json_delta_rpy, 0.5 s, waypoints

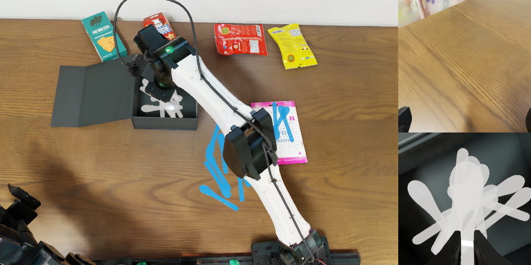R 466 42 83, 20 12 -97, 85 -51 11, 11. L 181 430 141, 67 59 -46, 66 -75 0, 90. Camera 31 45 924, 33 -10 -94, -11 -99 7

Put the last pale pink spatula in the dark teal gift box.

{"right": {"position": {"x": 3.6, "y": -9.5, "z": -37.3}, "rotation": {"roll": -1.6, "pitch": 3.0, "yaw": -3.1}, "grip": 0.00}, "left": {"position": {"x": 0.0, "y": -0.1, "z": -0.3}, "rotation": {"roll": -0.1, "pitch": 0.0, "yaw": 0.0}}}
